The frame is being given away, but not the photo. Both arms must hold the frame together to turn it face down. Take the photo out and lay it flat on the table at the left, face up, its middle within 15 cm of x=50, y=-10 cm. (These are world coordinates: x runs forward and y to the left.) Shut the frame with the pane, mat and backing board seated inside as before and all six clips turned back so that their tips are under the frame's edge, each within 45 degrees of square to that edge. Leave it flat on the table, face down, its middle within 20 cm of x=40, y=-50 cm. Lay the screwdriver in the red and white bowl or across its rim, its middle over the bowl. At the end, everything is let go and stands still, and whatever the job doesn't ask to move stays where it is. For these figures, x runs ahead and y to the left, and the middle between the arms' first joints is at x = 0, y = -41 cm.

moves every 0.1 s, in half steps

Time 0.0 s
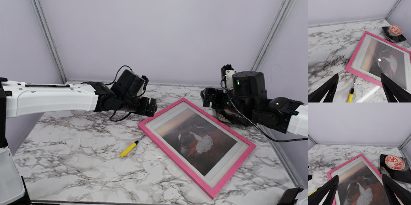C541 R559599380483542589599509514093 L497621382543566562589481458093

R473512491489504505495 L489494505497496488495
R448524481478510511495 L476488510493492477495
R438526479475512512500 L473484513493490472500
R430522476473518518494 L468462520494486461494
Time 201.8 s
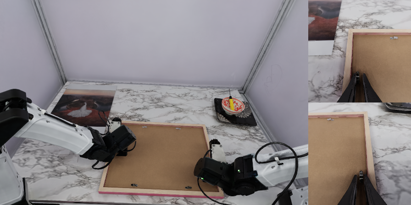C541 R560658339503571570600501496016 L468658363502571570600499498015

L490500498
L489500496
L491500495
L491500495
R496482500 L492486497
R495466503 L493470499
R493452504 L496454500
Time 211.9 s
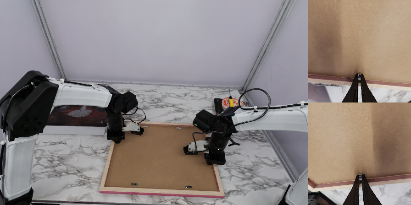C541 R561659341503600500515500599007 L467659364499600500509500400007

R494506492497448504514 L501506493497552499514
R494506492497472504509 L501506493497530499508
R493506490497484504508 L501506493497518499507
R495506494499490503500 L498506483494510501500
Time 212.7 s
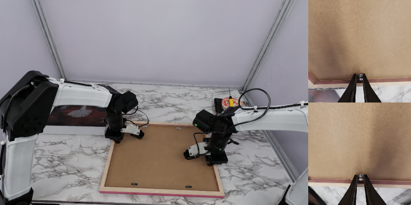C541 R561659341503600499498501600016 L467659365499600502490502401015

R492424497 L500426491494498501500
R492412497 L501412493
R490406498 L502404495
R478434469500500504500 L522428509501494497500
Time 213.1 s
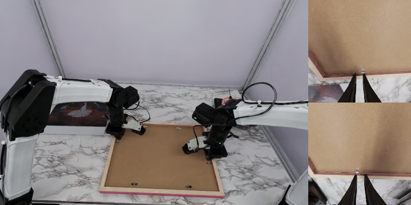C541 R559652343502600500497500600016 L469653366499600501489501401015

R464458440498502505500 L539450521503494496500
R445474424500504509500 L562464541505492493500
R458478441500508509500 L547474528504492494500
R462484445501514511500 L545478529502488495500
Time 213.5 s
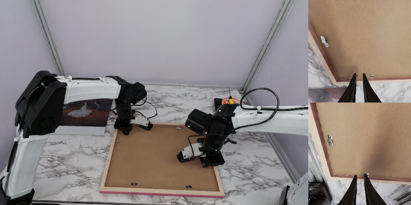C541 R552650334501600500492501600016 L476653372501600503488503401015

R457486448503518512500 L549472536505486493500
R443488439504518513500 L567468554508484489500
R451484450504514513500 L552468537506486490500
R454484460504518513500 L541470529503486492500
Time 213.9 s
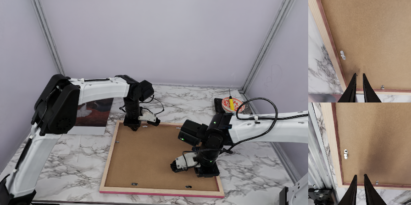C541 R546652326499600501494499600016 L485655380504600506490507401015

R459484467504518513500 L536468523504486494500
R458486465504516513500 L542464531505486491500
R462488463503514512500 L539466525505486493500
R470488470503514510500 L529466519502488495500
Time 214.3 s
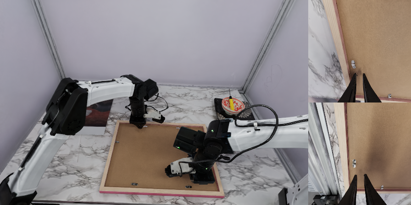C541 R540652321495600502497498600016 L491656385507599509492509401015

R476488478502514508500 L522464514502488495500
R483488484502512508500 L515462508500488496500
R488494488500512504500 L509466500501488497500
R491500491500510500500 L506468499499490498500
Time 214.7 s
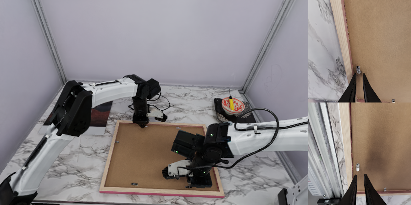C541 R538653319494600503500497600016 L493657387507599509493509401015

R491504491499508498500 L506472499499490498500
R491506491498506496500 L507476501499490498500
R490502494499506498500 L507476501499490498500
R489492496500506500500 L506468499501490497500
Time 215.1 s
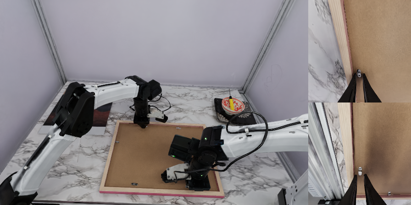C541 R538656318498600501500499600016 L494659388507599508494509401015

R487486497502506504500 L504468498501492497500
R487480500503506505500 L502468495501492497500
R487478500503506505500 L502468495501492497500
R487478500503506505500 L500470496499492498500
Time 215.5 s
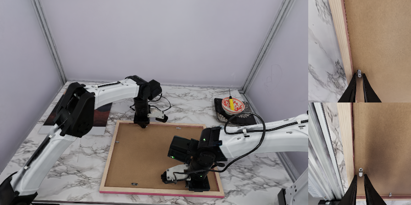C541 R538657318499600501500499600016 L494659388507599508494509401015

R487478500503506505500 L500470496499492498500
R487478502503506505500 L503470496501492497500
R492482502502504504500 L504472498501494497500
R498486501 L502476499
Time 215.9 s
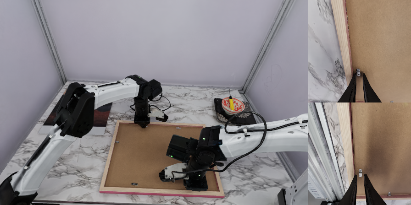C541 R536655318496600502503498600016 L494658387506599508497508400015

R502490499 L503476501
R504492498 L502482504
R502494499 L501486502
R502496499 L502488504
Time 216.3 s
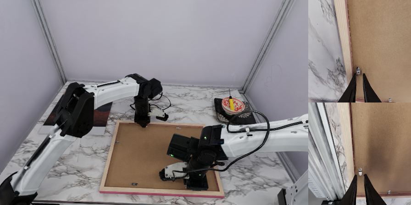C541 R536654318496600502503498600016 L494657387506600508498508400015

L502490504
L501490502
L501490502
L501490502
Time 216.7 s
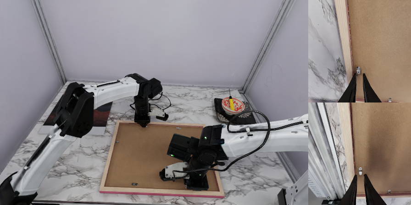C541 R536654318496600502503498600016 L494656387507599508498508400015

L501492502
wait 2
L500506500
L500506500
L499506498
L499504498
L497506499
L497506499
L497504499
R498508501 L494512501
R498514501498500496500 L491516504496500502500
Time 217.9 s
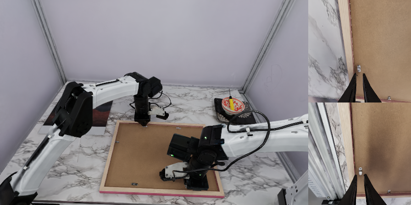C541 R536654318496600502503498600016 L495655387508599509498509400015

R496518502497500495500 L489520505
R498520501496500493500 L490520507
R501522502496500493500 L490522507497500504500
R503524501496500491500 L490526507
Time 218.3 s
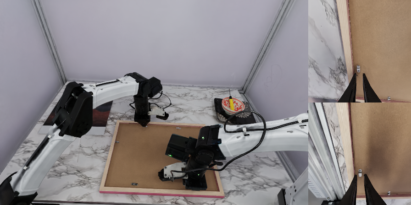C541 R535655318497600501503499600016 L495655387508599508497508400015

R504524500496500493500 L490528507
R504524500496500491500 L490532507495498504500
R504524500496500491500 L490534507495498504500
R504524500496500491500 L490538507495498504500
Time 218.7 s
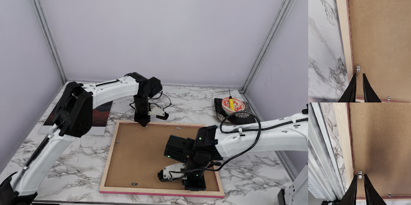C541 R535657318499600501503499600016 L495655387508599508497508400015

R504522500496500493500 L490538507495498504500
R504518500497500495500 L490538507495498504500
R503516501 L490536507495498504500
R504514500 L490536507495498504500
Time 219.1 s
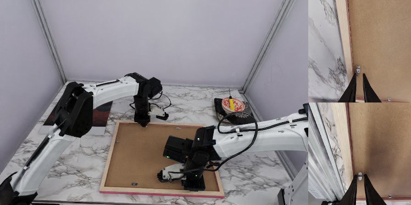C541 R535657318500600500503500600016 L494656387507599507497508400015

R504514500 L492534506495498504500
R504514500 L495520507
R503508501 L500506504
R501504502 L502504504
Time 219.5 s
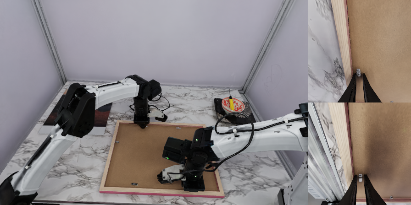C541 R536659318502600500503500600016 L493659387506600506498506400015

R503504501 L499504503
R502504499 L499504503
L498504501
L498504501
L498504501
L498504501
hold
L498504501
hold
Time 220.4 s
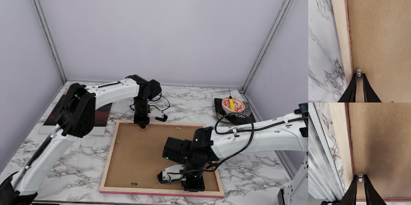C541 R536659318502600500503500600016 L493659388506600506498506400015

R502504499500500500484 L498504501501500502484
R502502499500500500484 L500504500501500502484
R502504499499500498493 L499504498500500500493
R503504501502500499494 L499504498500500500493
R503504501502500499494 L499504498500500500493
hold
R503504501
hold
L499504498
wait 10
R502502499500546500494 L499504498496454497493
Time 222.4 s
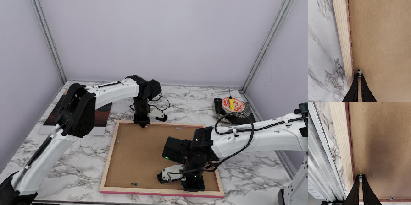C541 R536659318501600499504501600007 L493659388506600506499506400007

R502502499500594500494 L499504498493408495493
R502502499500636500494 L499504498489364492493
R502502499500660500494 L499504498488340490493
R503502501499670498494 L499504498488328488493
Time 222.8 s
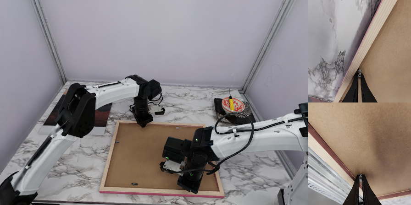C541 R535659318501600499555501583007 L493659388505600507550503413007

R503502501501676497494 L501502497487322486493
R503502501501680497494 L501502497487320486493
R504502500501682497494 L500504496487318486493
R505502502501636497494 L502502495488362488493
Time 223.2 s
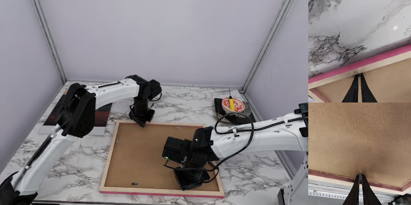C541 R535659318500600498598500520007 L493659388505600507596497472007

R507502501501590497494 L502502495491406491493
R507502501500548496514 L502502495493444495514
R508502503500526496509 L502504495496466495508
R510502502500516496508 L502502495496480497507
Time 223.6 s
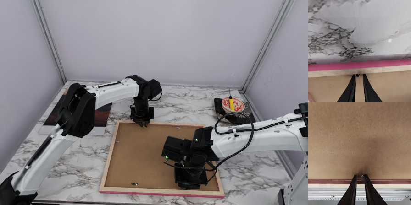C541 R533658318498600498600502495017 L494659388507599507600493499016

R516504501501512493500 L495504494496486502500
R515502499501508493500 L496504493496490502500
R517502498501506493500 L496504491496492502500
R515502499501506493500 L496504493496494502500
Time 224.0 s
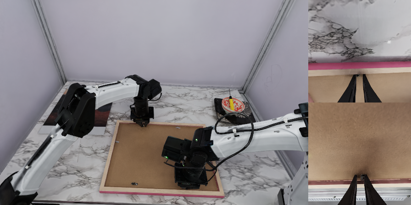C541 R534659318498600499600502492016 L494659389507599507600493503015

R512462501501504493500 L499464494503496496500
R508422503499502494500 L500424496509498491500
R505410502 L500412496511500490500
R491402504 L501400497513500489500
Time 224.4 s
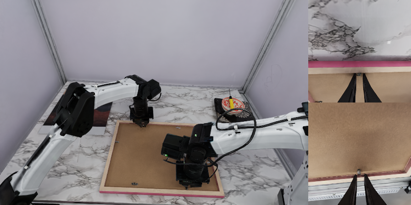C541 R535654318504600498599496490016 L493658388507599507600493504015

R510422524503484505500 L487398482513516489500
R534434546502470508500 L469402460512530492500
R528442549503468510500 L470412461510532493500
R533444558503456512500 L473414462513542491500
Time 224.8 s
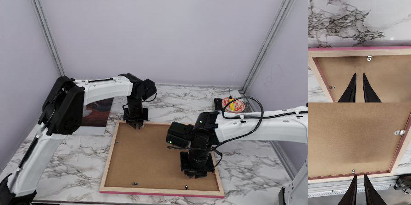C541 R540649324506600496600494495016 L487653381505600505600495497015

R535448554503446512500 L474422466514548488500
R540450563503436512500 L462434445512558492500
R544448572503434512500 L465430437512562492500
R537452571503430512500 L476428443515566490500
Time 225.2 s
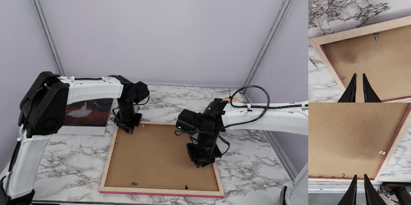C541 R548648334506600496599495515016 L479651371504600502597496475015

R528456571503426512500 L483432442515566490500
R512458574504424513500 L492442439513568491500
R499460580507424514500 L497452435510568493500
R491470582506426513500 L509458431510568493500
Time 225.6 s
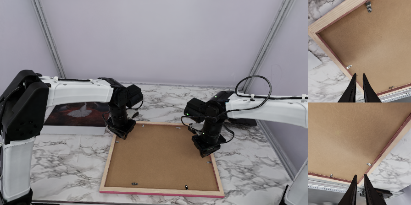C541 R553646344505600496591497542016 L474649362504600501587497451015

R489476581505426511500 L512460429508568494500
R485476583505428511500 L514462429508568494500
R483474584506428513500 L514462429508566494500
R481474583508428512500 L517464429507566492500
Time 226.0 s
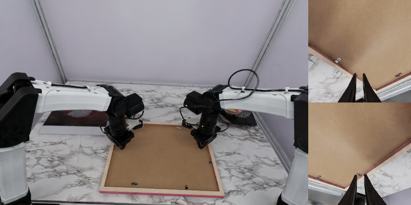C541 R554648355505600495576499565016 L473650350502600499570498428015

R478474582508428512500 L519466430507566492500
R468476580508428512500 L527468433509566491500
R461476579508430512500 L534472432509564491500
R452478579508430512500 L543476432511564490500
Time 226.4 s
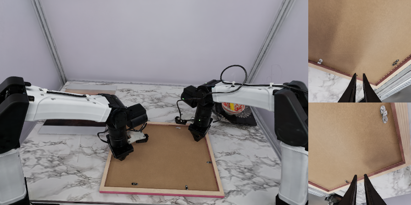C541 R551650366505600496554501584016 L475651339500600498547498412015

R446480576508432512500 L551478435510564488500
R436480574508432512500 L557480439512564488500
R434480566510434511500 L561480443511560486500
R446474549508446512500 L547478459510546488500
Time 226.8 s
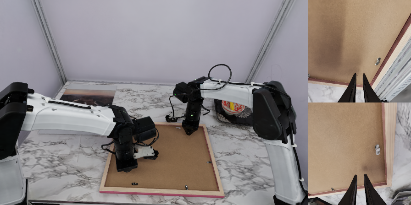C541 R544654376503600498530501595016 L483653329503600499521499402015

R454472543508452512500 L541482466509542491500
R456468537507456510500 L537486471507538492500
R452468539508460512500 L537488471508536494500
R455470535508462512500 L538488473507534492500
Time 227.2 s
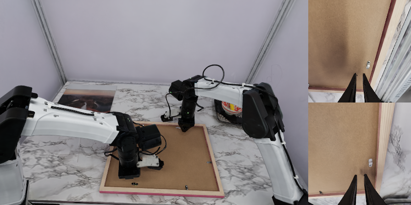C541 R540655382503600499514500599016 L486654324503600500507500400015

R467472527507472510500 L531486478505526493500
R476472523506480508500 L525486488505518493500
R482470522506486508500 L520486490505512496500
R483468520507488510500 L518484491505510496500
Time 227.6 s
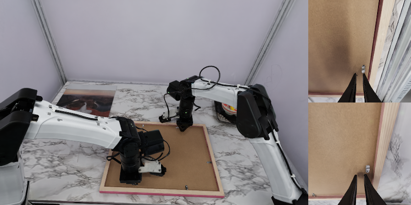C541 R539657383503600499508501600016 L487656322503600500501500400015

R483468520505490511500 L517486489503510496500
R482470522507492510500 L516486488503508496500
R481474525507492510500 L516488488503508496500
R484472521507492510500 L517484489503508496500
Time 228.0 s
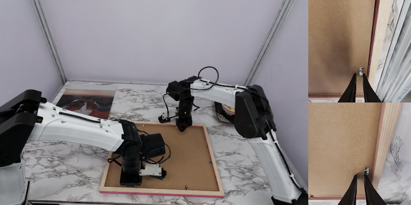C541 R539658384503600499507501600016 L487657320501600499500499400015

R485470519507492510500 L517480494504506494500
R484470517505492511500 L516478497504506494500
R484470517507494510500 L517476498504506494500
R484470517507494510500 L517476498504506494500
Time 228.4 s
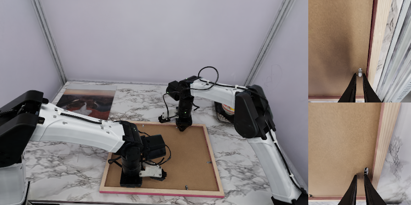C541 R539658384503600499506501600016 L488658320500600499499499400015

R484470517507494510500 L517476498504506494500
R486470516507494510500 L517476498504504494500
R488474512506496508500 L516478501504504494500
R491482504503496505500 L510482502502502495500
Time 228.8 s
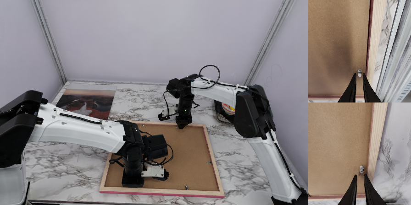C541 R538656386501600501504499600016 L490656320502600501498501400015

R492486502 L503486501
R494486501 L498490501
R495490498 L498490501
R498494496 L498490501
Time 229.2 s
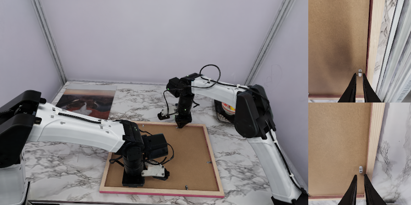C541 R537655387500600502503498600016 L490655320503600501497501400015

R499494498 L497494499
R501494497
R502494499
R502494499
R502494499
R502494499
R501494497
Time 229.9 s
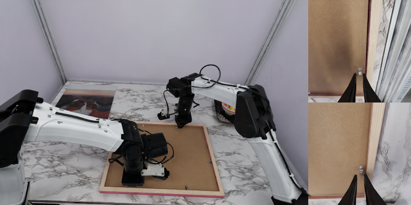C541 R537655387500600501503499600016 L490655320504600501497501400015

R501494497
hold
hold
R504506498
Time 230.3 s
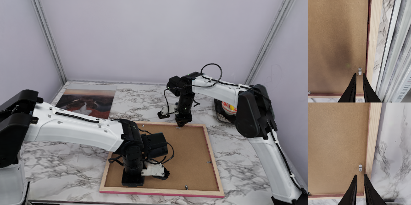C541 R537654387499600502503498600016 L490655320504600501497501400015

R503506496
R503506496
R504514498 L497510499499500503500
R506520499496500497500 L497516499500500504500
R505522502496500497500 L497522499499500507500
R502518504 L497522499499500507500
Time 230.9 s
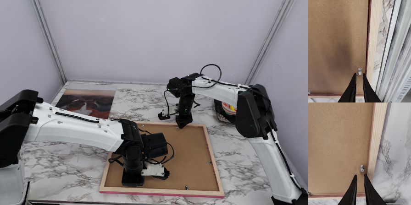C541 R537655386500600501503499600016 L490655320504600501497501400015

R500520504 L497524499499500507500
R500522504496500497500 L498526501497500508500
R500526504 L498526501497500508500
R500528504 L500528500497500508500
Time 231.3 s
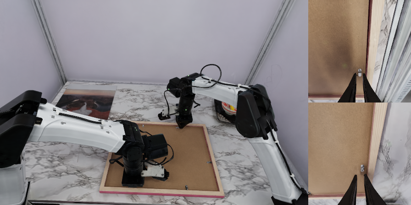C541 R538655386500600501503499600016 L490656320502600500497501400015

R500532504 L502526499499500507500
R500536504494500496500 L502524499499500507500
R500536504494500496500 L503520501
R500534504 L505516502
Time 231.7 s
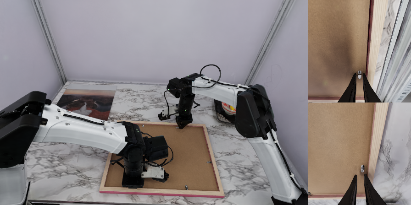C541 R538656386500600500503500600016 L489658319500600500497500400015

R498530505 L505514502
R499526507 L505512502
R498524505 L503512501
R501516502 L503508501
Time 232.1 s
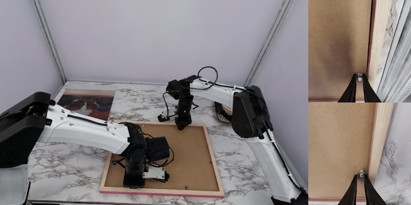C541 R538659387501600499504501600016 L490659320499600500497500400015

R498506501 L500506500
R498504501 L500506500
R500504500 L500504500
R500504500 L500504500
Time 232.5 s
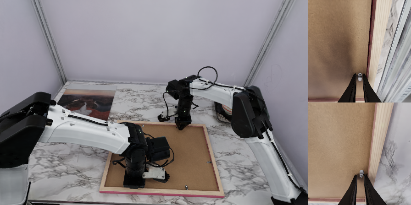C541 R538659387502600498503502600016 L490659320499600500497500400015

R500504500 L500504500
R500504500 L500504500
R500504500 L500504500
R500504500 L499504498
R500504500 L497504499
R500504500 L497504499
R501504497500500500484 L497504499498500501484
R501504497500500500484 L497504499498500501484
R501504497500500500493 L497504499498500501493
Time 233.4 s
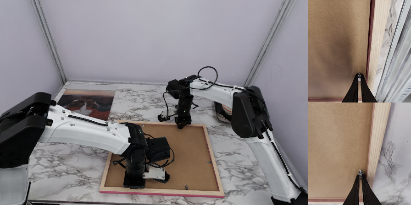C541 R538659387501600499503501600007 L490659319499600500497500400007

R502504495497500499494 L496502502500500500493
R502504495497500499494 L496502502500500500493
R501504493 L496502502
R502504495
R502504495
R502504495
R502504495
R502504495
R502504495
R502504495
R502504495
R503504496
R503504496
R502504495
R500504496
R500504496
R503504496 L497504499
R503506496 L497506499
R503506496499548498494 L497506499500454500493
R502506495499594498494 L497506499500406500493
R502506495499636498494 L497506499500364500493
R503506496499660498494 L497506499500338500493
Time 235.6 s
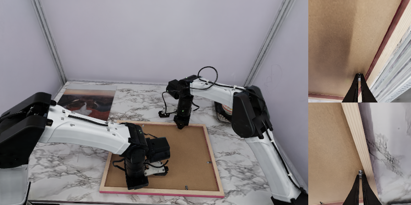C541 R538659387501600499539501592007 L490659319499600499532500405007

R505506496499672498494 L497506499501328502493
R505506497499678498494 L497506499501322502493
R505506497498680496494 L496506502501320502493
R505506497498682496494 L496506502501320502493
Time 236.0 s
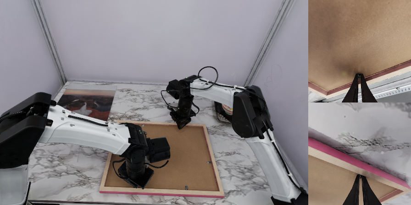C541 R537659387500600498593501538007 L490659319499600499590500456007

R505506497498636496494 L495506503501366502493
R504506500500590496494 L495506503502412504493
R504506500500550496514 L493506504502452504514
R506506499500528496509 L493506504502474504508
